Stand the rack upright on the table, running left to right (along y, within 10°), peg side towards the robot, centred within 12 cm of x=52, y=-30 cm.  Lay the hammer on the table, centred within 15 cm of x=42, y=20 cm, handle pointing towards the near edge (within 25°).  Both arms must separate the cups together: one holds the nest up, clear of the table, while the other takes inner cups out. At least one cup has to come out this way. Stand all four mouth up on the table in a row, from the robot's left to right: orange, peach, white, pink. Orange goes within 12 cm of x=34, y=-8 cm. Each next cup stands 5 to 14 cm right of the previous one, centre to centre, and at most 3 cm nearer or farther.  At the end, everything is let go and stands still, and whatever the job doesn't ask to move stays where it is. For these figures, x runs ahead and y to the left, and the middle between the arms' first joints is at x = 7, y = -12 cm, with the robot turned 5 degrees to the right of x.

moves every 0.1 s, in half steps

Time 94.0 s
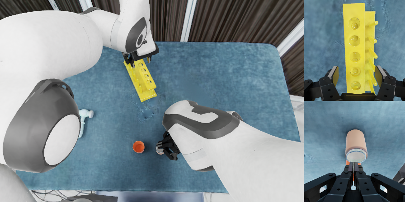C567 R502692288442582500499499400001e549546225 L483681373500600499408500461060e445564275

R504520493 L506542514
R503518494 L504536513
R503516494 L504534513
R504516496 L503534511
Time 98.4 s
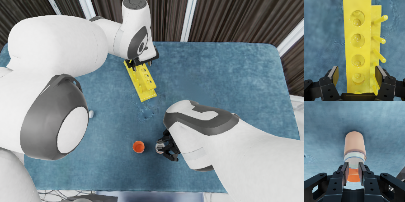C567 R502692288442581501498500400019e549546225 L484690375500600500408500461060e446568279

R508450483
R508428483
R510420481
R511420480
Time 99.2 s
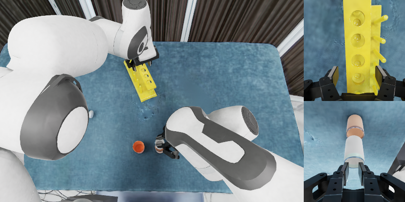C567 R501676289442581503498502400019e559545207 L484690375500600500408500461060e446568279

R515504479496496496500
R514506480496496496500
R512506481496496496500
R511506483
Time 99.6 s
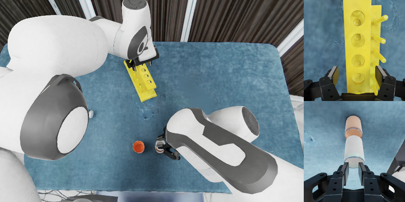C567 R502677288442582502498501400019e559545207 L484690375500600500408500461060e446568279

R510504484
R507500490
R503498494
R500496497
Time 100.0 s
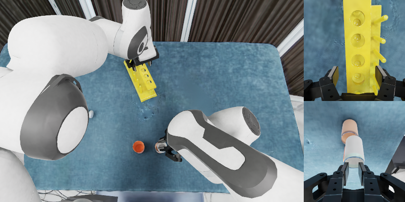C567 R503677286443582500499500400019e559545206 L484690375500600500408500461060e446568279

R499496499
hold
hold
hold
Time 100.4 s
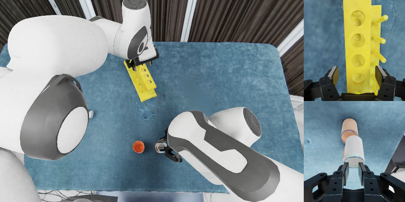C567 R503677286443582501499500400019e559545205 L484690375500600500408500461060e446568279

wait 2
R509502503
R520502503
R541502507
R560500508
R571498510
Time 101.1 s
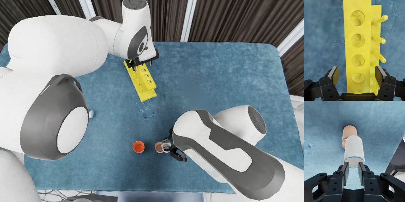C567 R509678286444583500500499400019e559545204 L484690375500600500408500461060e446568279

R577496510
R574502510
R569510509503500506500
R555536506
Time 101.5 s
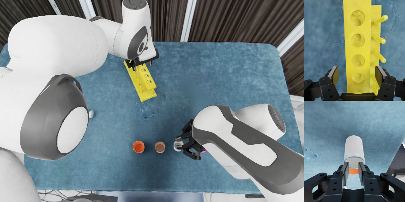C567 R519678288444583500498499400019e560546203 L484690375500600500408500461060e446568279

R540554505
R526558505
R516566510
R511568514
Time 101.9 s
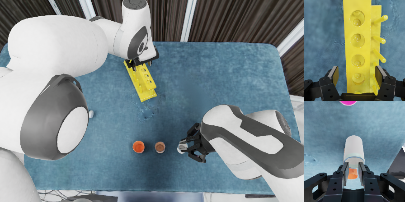C567 R523683286441581500499500400019e560545207 L484690375500600500408500461060e446568279

R507566518
R506552523
R505548527
R505542530
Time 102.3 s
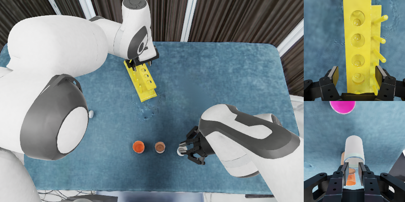C567 R523688285441581499499499400019e558545214 L484690375500600500408500461060e446568279

R505540530
R507542527
R507542527
R507540527
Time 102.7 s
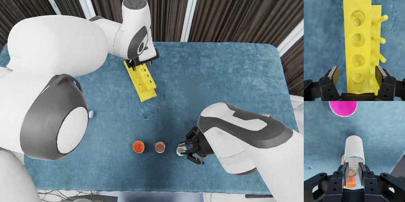C567 R522690285441581499499499400019e557545218 L484690375500600500408500461060e446568279

R507538527
R507536527
R507532527
R509530525503500494500
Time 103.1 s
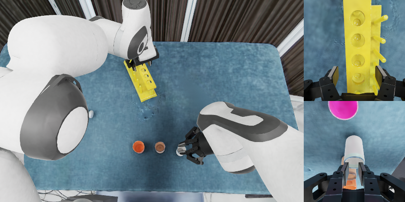C567 R522692285441581499499498400019e556545221 L484690375500600500408500461060e446568279

R507528524504500496500
R507526524
R507524524
R507524524
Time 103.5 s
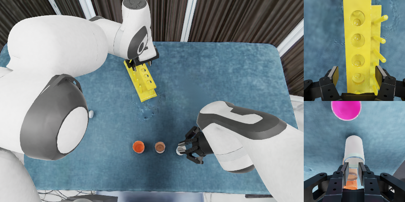C567 R523692286441581501499500400019e555545222 L484690375500600500408500461060e446568279

R507524518
R507524510
R506520500
R504514496
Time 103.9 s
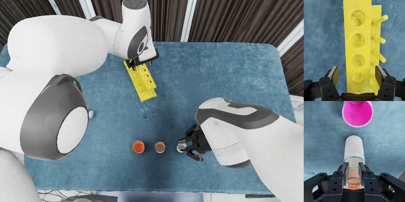C567 R523695289442582501499501400019e554546226 L484690375500600500408500461060e446568279

R501504496
R501500493
R501500493
R501500493
R501500493
R501500493
R501500493
R501500493
R501500493
R501500493499502499492
R501500493499502499492
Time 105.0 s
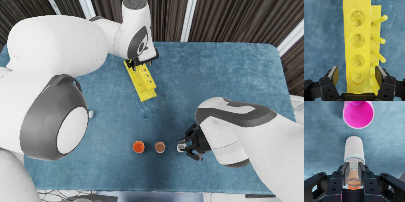C567 R523695289443582501499500400015e553546227 L484690375500600500408500461060e446568279

R500498494499502499493
R499496501
R497492506
R497492506
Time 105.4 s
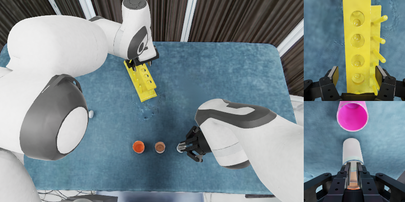C567 R524696288443582500499499400011e553546227 L484690375500600500408500461060e446568279

R497492506
R497492506
R496492504
R496492504
R496492504
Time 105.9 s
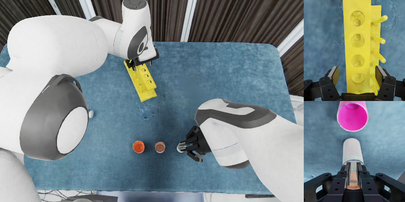C567 R524696288443582500498499400011e554546227 L484690375500600500408500461060e446568279

R496492504
R497494503
hold
hold
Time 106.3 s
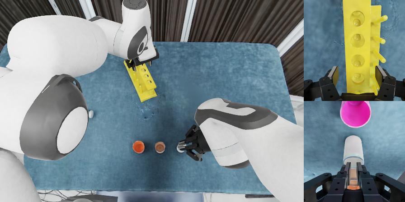C567 R523695289443582501498500400011e554546226 L484690375500600500408500461060e446568279

R500500500
hold
hold
R501490499 L500500500500498500460
R501480499 L500500500500498500460
